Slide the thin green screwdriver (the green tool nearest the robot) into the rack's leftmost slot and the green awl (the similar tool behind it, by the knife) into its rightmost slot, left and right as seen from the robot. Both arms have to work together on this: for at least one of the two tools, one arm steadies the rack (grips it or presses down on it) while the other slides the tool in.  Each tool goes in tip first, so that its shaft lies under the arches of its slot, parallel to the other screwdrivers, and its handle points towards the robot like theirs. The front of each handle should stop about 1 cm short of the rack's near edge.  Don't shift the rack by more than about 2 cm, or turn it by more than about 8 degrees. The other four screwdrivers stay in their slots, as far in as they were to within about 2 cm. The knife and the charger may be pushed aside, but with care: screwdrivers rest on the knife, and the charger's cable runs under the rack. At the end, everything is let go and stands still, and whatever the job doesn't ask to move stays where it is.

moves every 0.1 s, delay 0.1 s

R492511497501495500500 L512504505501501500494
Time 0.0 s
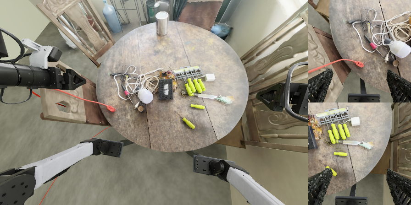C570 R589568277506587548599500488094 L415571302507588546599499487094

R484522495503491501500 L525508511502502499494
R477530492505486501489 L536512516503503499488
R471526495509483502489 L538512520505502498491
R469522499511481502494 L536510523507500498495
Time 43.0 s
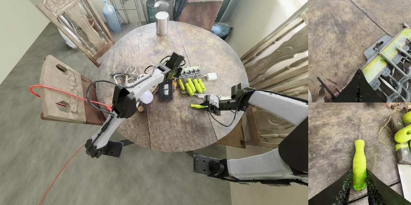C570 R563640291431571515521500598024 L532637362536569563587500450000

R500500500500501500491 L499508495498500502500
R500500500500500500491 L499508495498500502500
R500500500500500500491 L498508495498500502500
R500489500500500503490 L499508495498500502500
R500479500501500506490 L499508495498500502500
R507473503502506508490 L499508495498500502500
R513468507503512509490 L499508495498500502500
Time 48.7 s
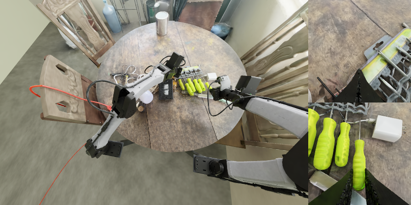C570 R584638320481575564596501528021 L532637362536569563587500450000

R499498505 L499508495498500502500
R500498505 L499508495498500502500
R500498505 L499508495498500502500
R499498504 L499508495498500502500
R499499503 L499508495498500502500
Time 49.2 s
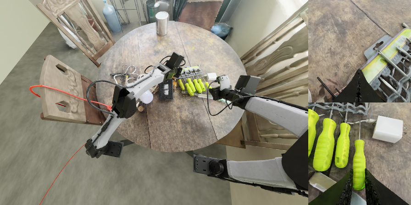C570 R584638321481575564596500528021 L532637362536569563587500450000

L499508495498500502500
L498508495498500502500
L498508495498500502500
L499508495498500502500
L499508495498500502500
R500500501 L499508495498500502500
R500499502 L499508495498500502500
R499499504 L499508495498500502500
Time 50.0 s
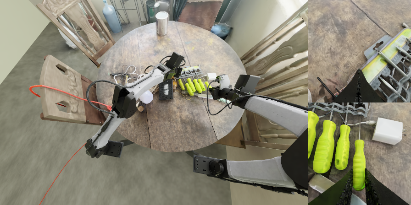C570 R584638321482575564596500528021 L532637362536569563587500450000

R499499504 L498508495498500502500
R498500503 L499508495498500502500
R498501502 L499508495498500502500
L499508495498500502500
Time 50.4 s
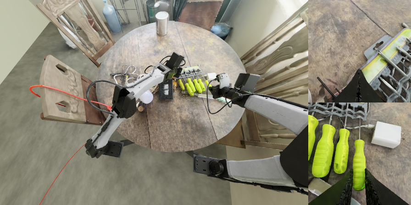C570 R584637323482574565596500528021 L532637362536569563587500450000

L499508495498500502500
R500501498 L499508495498500502500
R500501498 L499508495498500502500
R500501498 L498508495498500502500
R500501498 L499508495498500502500
R500501498 L499508495498500502500
R500501498 L499508495498500502500
R500501498 L499508495498500502500
R499501498 L498508495498500502500
R500501498 L499508495498500502500
L499508495498500502500
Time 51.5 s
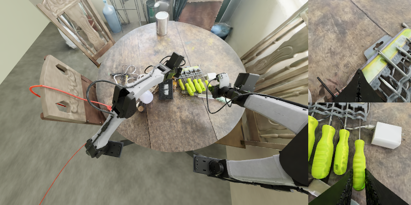C570 R584637323482574564596500528021 L532637362536569563587500450000

L499508495498500502500
L499508495498500502500
L499508495498500502500
L499508495498500502500
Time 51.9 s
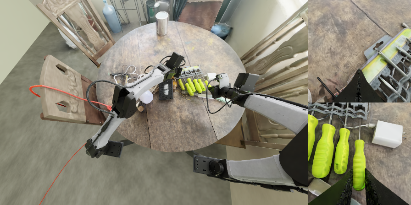C570 R584637323482575564596500528021 L532637362536569563587500450000

R499500503 L499508495498500502500
R499501506501499500490 L499508495498500502500
R498502510502499501490 L499508495498500502500
R497504512503499501490 L499508495498500502500
R495504514504499501490 L499508495498500502500
R494502517505499501490 L499508495498500502500
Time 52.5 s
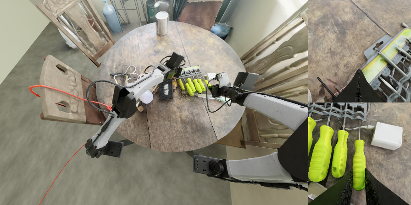C570 R584638325481574564596500528021 L532637362536569563587500450000

R494502519505499501490 L499508495498500502500
R493501520504499501490 L499508495498500502500
R493501520504499501490 L499508495498500502500
R493501518503500501490 L499508495498500502500
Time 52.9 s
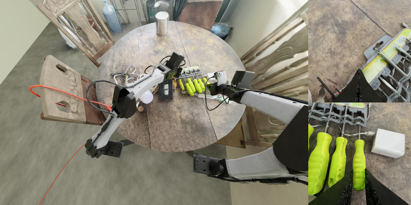C570 R583639330480573566596500529021 L532637362536569563587500450000

R494500516503500501490 L499508495498500502500
R496499511503500501490 L499508495498500502500
R497499511503500500490 L499508495498500502500
R497499511503500500490 L499508495498500502500
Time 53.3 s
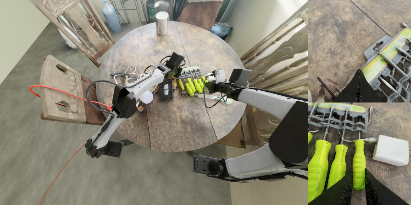C570 R582639333479572566596501529021 L532637362536569563587500450000

R496500514503500500490 L499508495498500502500
R495500513503500500490 L499508495498500502500
R496499511503500500490 L499508495498500502500
R497499508503500500490 L499508495498500502500
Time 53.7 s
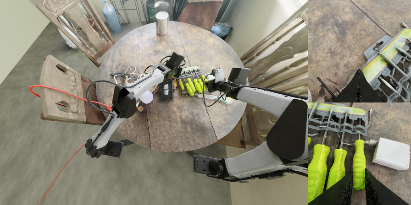C570 R581639335479572566596501529021 L532637362536569563587500450000

R498499507503500499490 L499508495498500502500
R498499506503500499490 L499508495498500502500
R498499506503500499490 L499508495498500502500
R498499506503500499490 L499508495498500502500
R498499506 L499508495498500502500
R499499505 L499508495498500502500
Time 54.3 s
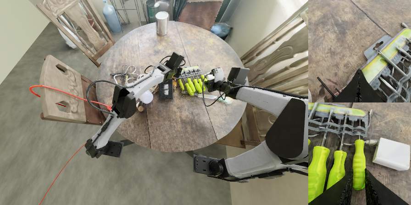C570 R581640336479571567596501529021 L532637362536569563587500450000

R500498503 L499508495498500502500
R500498502 L499508495498500502500
L499508495498500502500
L499508495498500502500
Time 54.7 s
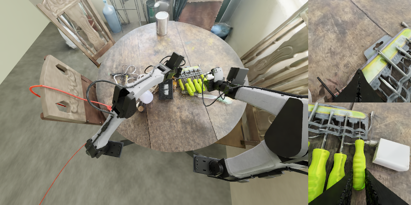C570 R580640337479570568596500529021 L532637362536569563587500450000

L499508495498500502500
L499508495498500502500
L499508495498500502500
R500500500500500500514 L499508495498500502500
R500500500500500500508 L499508495498500502500
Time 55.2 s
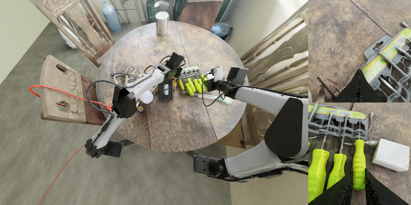C570 R580639337479570568596500529022 L532637362536569563587500450000

R500500499 L499508495498500502500
L499508495498500502500
R500501498 L499508495498500502500
R500501498 L498508495498500502500
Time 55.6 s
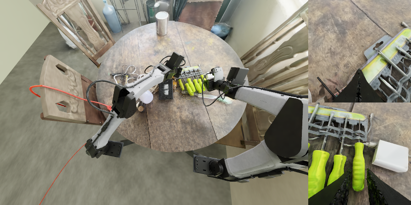C570 R580639337480570569596500529029 L532637362536569563587500450000

R500501498 L499508495498500502500
R501490497 L499505496498500502500
R502478496 L499501496498500502500
R504464492499500500506 L500496497
R505449490500500500506 L500490498
R507444489 L503487500
R507438478501499500526 L506476501504500497500
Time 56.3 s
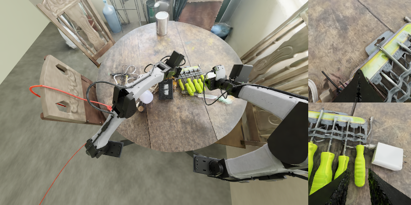C570 R580632336479570568596500529034 L529637360533573560587502451000

R510439464499500500526 L508464501506500495500
R509457466498499501513 L508459500508501494500
R505474475 L508455499509501493500
R500495484496497501500 L508452500509500492500
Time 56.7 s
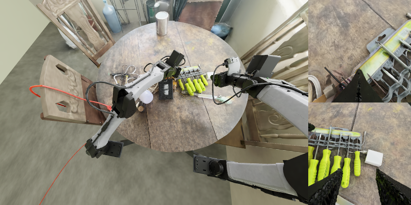C570 R583614331482568571596498527059 L528637359531575558587502451000

R498504487495497501500 L512450503511500491500
R499501490497497501500 L515446506512501490500
R499499492498498501500 L516440507514501489500
R500498494 L516439507514500489500
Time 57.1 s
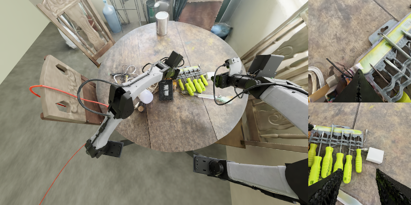C570 R582615329480570569596500528059 L525637356529578556587503451000

R501497496 L517436507515500488500
R501495498 L519437509515500488500
R500495499 L520438510515501488500
R500494500 L521438512515501487500
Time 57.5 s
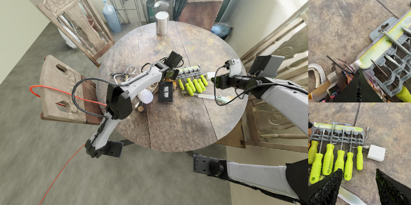C570 R583616328479571567596501529059 L524637355528578555587504451000

R500495500 L521439512515500487500
R500498500 L521438512515500487500
L521438512516501487500
L520440513515500488500
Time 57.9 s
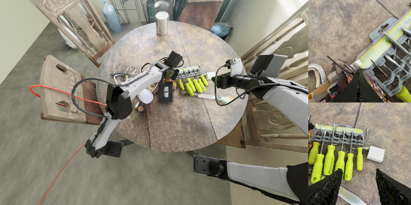C570 R583614328479570568596500529059 L524636355529578556587503451000

L518446514514500488500
L517459513513500490500
L516472511510500492500
L513483508507500494500
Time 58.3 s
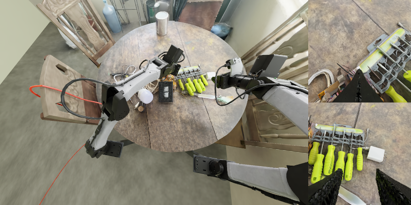C570 R583614328479570568596500529059 L526625357533572562587502451000

L510490505504501496500
L506495505503500497500
L503499503
L501504501
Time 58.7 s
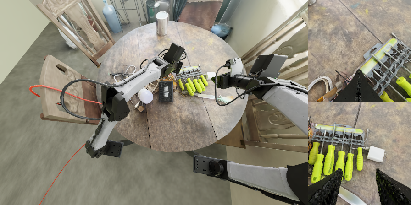C570 R583614328479570568596500529059 L529620359536567565587500451000

L499506500
L499507500
L499507499
L499507499
L499507499
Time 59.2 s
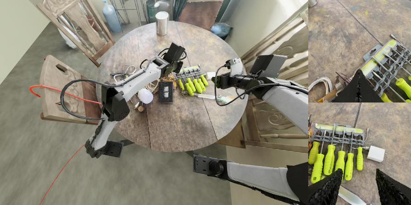C570 R583614327479570568596500529059 L529620359537566566587500451000

L499507500
L499506499
L499506499
L499506500
L499506500
R490501504497500499500 L486502505499498501500
R480502506494501498500 L473499511499496501500
R472503508491502497490 L461496515499493501500
R465504510488502497490 L453485519500492500500
R467509510486503497494 L449467525503491497500
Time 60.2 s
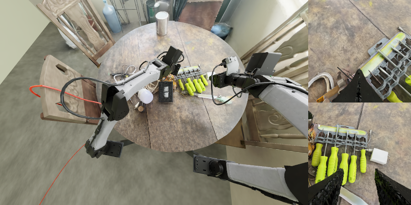C570 R577612329480571567595499530053 L524627359532570564588502453000

R479516504485505498500 L461457522505492496500
R480520501484506497493 L464456519506493495500
R478519500483506497493 L465462516505493496500
R471517503483505496500 L458469516503493498500
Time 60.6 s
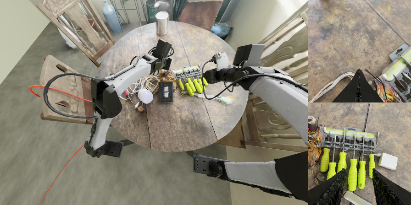C570 R568613333482577562596499530045 L511622367527569567592502461000

R476515502485504497500 L465473514503494498500
R478517500484505496492 L460473516502493498500
R478518499483505496492 L458472516502493498500
R473518500482505495500 L455470516502492498500
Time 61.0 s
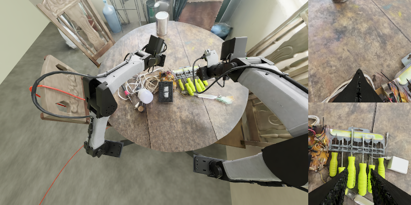C570 R559613336484582555596500529038 L501619372523568569595501467000

R476518497484504496500 L462472511502494499500
R473522495482505495493 L474475504501496499500
R473525495480506494493 L486480498
R476524496482505494500 L492484495
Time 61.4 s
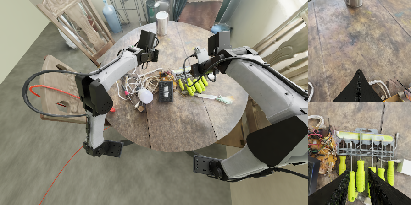C570 R550614339486587548596501527032 L492615377519567572597501474000

R479529490483504494500 L493485494
R485531485484504494500 L494485494
R489530488487504495500 L493485494
R492525490489503495500 L494486494
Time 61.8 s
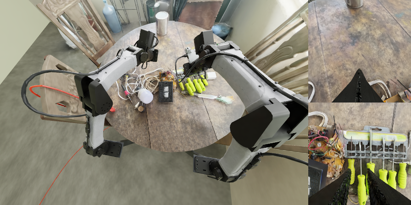C570 R542618340488591540597502526030 L491614377519567572597501474000

R493523491491502495500 L497491495
R494521493492502495500 L499499496
R494521493492502496500 L499507498
R493522493492502496500 L499509498
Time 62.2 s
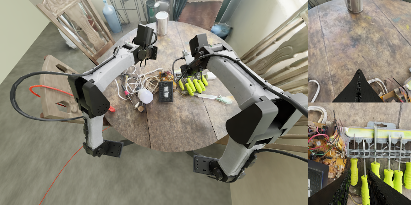C570 R540621340489592537597502525030 L490609376519565573597500474000

R493522493492502496500 L500506499
R493522492492501495500 L501504500
R493521492492501495500 L502503501
R495519492492501495500 L501503501
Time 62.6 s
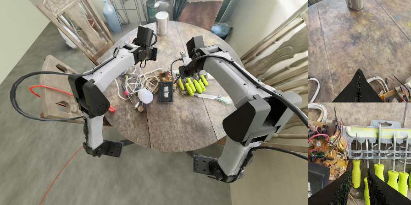C570 R538623340489593535597502525030 L490610375519567572597501474000

R498517492493501496500 L502502501
R499515492493501496500 L501502501
R500515492493501496500 L502502501
R500515492493502496500 L501502501
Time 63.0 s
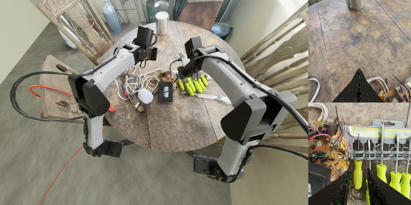C570 R537624340489593534597502525030 L490610375519567572597501474000

R500515492493501496500 L501502501
R500514492494501496500 L501502501
R500510493495501497500 L501502501
R500503496 L501502501
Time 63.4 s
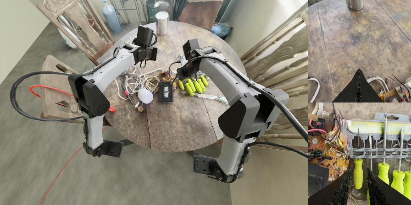C570 R537628338492595530597501524030 L490610375519567572597501474000

L500502501
R501498501 L500502501
L501502501
L501502501
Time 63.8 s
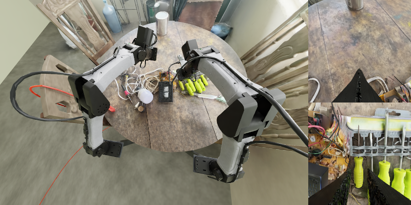C570 R537628338493596529597500523030 L490610375519567572597501474000

L501502501
hold
L500502501
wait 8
R500505499
R500510499
R500517498
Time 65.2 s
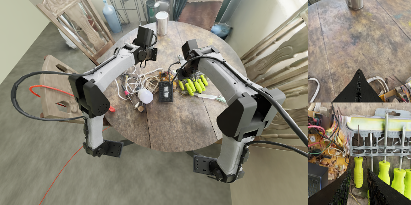C570 R537628338493596528597500523030 L490611375519567572597501474000

R499523498
R498521499
R497516503503500501500
R497513504504500501500
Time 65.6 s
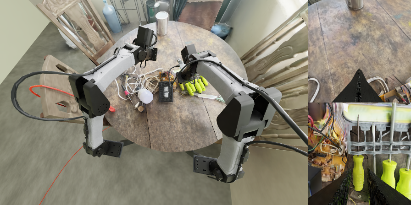C570 R537634336494596526597500523030 L490611375519567572597501474000

R497512503503500501500
R497510502
R497509503
R497511502
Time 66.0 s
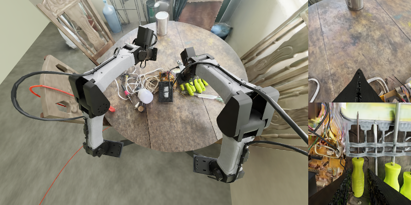C570 R537636336494596527597500523030 L490611376519567572597501474000

R497512501
R497510500
R497509500
R497508500
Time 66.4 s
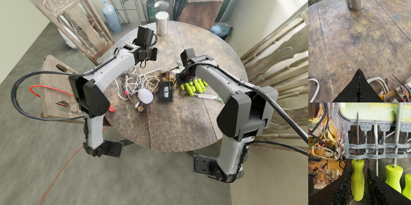C570 R537638337494596528597500523030 L490611376519567572597501474000

R497507500
R498507499
R498507499
R498506499
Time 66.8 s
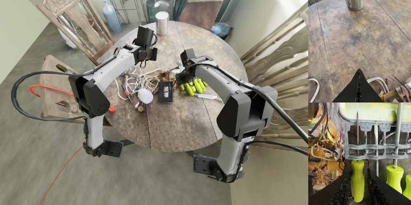C570 R537638337494596528597500523030 L490611376519567572597501474000

R497503500
R498500501
hold
hold
